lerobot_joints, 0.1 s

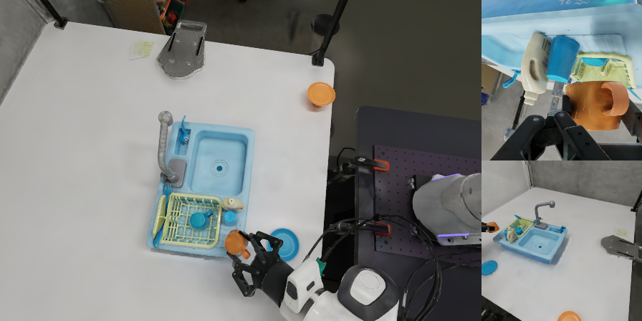R joints 111 75 -58 -141 37 179 55, 520 175 194, 73 -43 -53, 38 90 -21, 53. Camera 513 174 829, 5 -31 -95, -99 -15 0
{"j1.pos": 110.6, "j2.pos": 74.8, "j3.pos": -58.0, "j4.pos": -141.1, "j5.pos": 37.0, "j6.pos": 179.2, "j7.pos": 55.4, "grip.pos": 61}

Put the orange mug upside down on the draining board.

{"j1.pos": 106.2, "j2.pos": 77.4, "j3.pos": -55.3, "j4.pos": -138.5, "j5.pos": 42.1, "j6.pos": 184.9, "j7.pos": 62.4, "grip.pos": 15}
